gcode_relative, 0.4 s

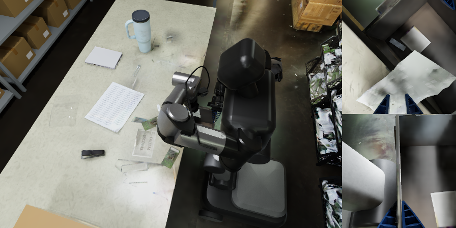R 81 -99 -88, 0 78 -63, 100 0 -1, 3. L 235 -66 17, -10 -13 -99, -77 64 -1, 17. Camera 183 570 1021, 12 -50 -86, -97 -24 0

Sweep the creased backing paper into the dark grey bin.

T1 G91 G1 X0.0 Y0.0 Z0.0 A0.0 B0.0 C0.0 S0.0
T2 G91 G1 X-23.3 Y-0.1 Z0.4 A0.0 B0.0 C0.0 S16.3
